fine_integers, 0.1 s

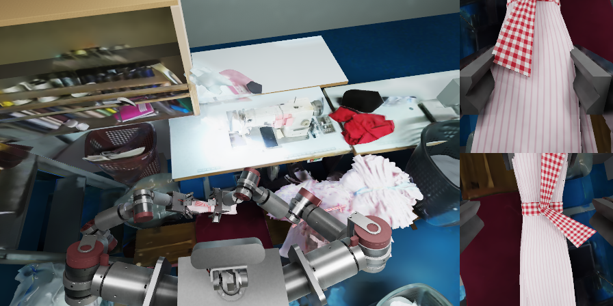R 326 73 106, 23 40 -88, 97 -10 21, 81. L 347 137 68, 13 -51 -85, -98 7 -20, 49. Camera -120 -11 1279, 53 -2 -85, -9 -100 -3
32577,7310,10590,-21268,-20070,-6927,8140,34655,13731,6782,18540,-21081,7094,4915

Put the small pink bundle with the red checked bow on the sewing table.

32182,7429,10359,-21235,-20134,-6839,8260,39252,12839,6963,20058,-19532,7630,768
